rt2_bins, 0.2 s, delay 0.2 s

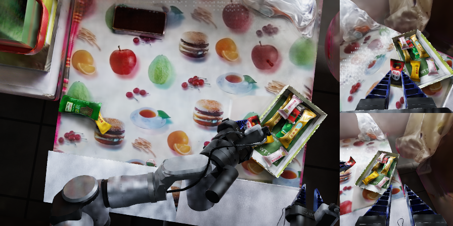R 255 -299 144, 79 -17 -59, -21 -98 0, 33. L 404 -117 107, 56 -52 -64, -74 -66 -11, 27. Camera 363 105 1084, 4 1 -100, 15 -99 0

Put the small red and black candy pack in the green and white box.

0 128 128 128 128 128 128 174 116 111 122 127 124 117 199
